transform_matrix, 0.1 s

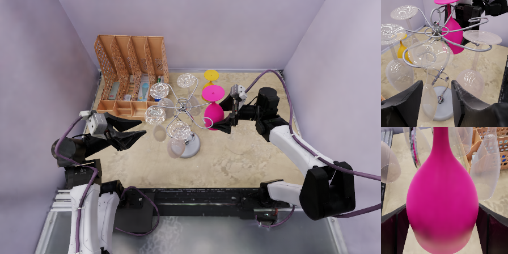R 275 -86 242, 15 98 -12, 98 -16 -8, 79. L 179 173 333, 48 -87 10, -87 -49 0, 35. Camera -112 11 856, 48 -1 -87, -1 -100 0
right matrix: 0.097 0.983 0.155 0.275 0.102 -0.164 0.981 -0.086 0.990 -0.079 -0.116 0.242; gripper: 0.079
left matrix: -0.052 -0.874 0.482 0.179 0.088 -0.485 -0.870 0.173 0.995 -0.002 0.102 0.333; gripper: 0.035

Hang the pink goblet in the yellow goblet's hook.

right matrix: 0.127 0.982 0.137 0.276 0.088 -0.149 0.985 -0.090 0.988 -0.113 -0.105 0.238; gripper: 0.064
left matrix: -0.052 -0.874 0.483 0.179 0.088 -0.486 -0.869 0.173 0.995 -0.002 0.103 0.333; gripper: 0.036
